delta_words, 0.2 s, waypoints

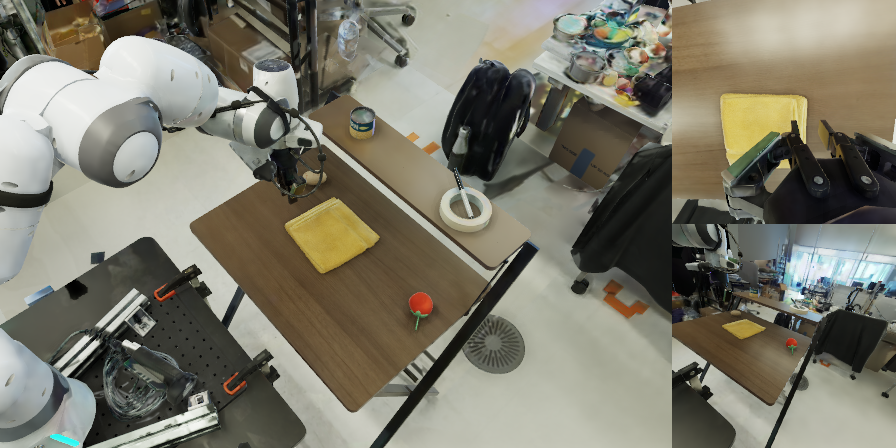R -116 984 813, 3 99 -13, -58 12 81, 32. Camera 1094, 0 80 59, 100 0 0

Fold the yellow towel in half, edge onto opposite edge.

R right 23 down 22 away 16 tipright 3 open 1
